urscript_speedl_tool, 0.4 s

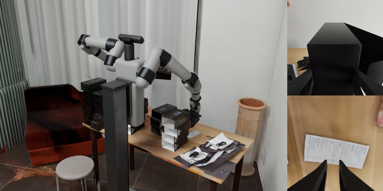R 361 896 1790, -13 99 11, 67 1 75, 17. L 32 504 1928, 100 4 -9, -2 -82 -58, 52. Camera 969, 0 34 94, 100 0 0

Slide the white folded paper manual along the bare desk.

speedl(in_tool([-0.003, 0.001, 0.013, 0.00, 0.00, 0.00]), a=5) # right
rq_move(203) # right
speedl(in_tool([0.000, 0.000, 0.000, 0.00, 0.00, 0.00]), a=5) # left
rq_move(127) # left
